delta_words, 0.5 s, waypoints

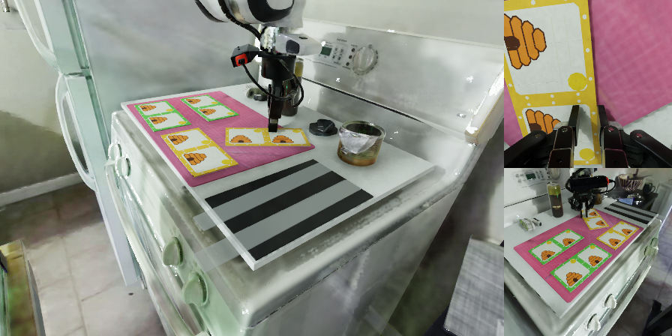R 63 278 635, 0 100 -6, 2 6 100, 23. Camera 348, 2 54 84, 100 -4 0

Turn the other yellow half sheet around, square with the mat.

R left 1 down 17 near 19 tipnear 1 cw 41 tipleft 1 open 1
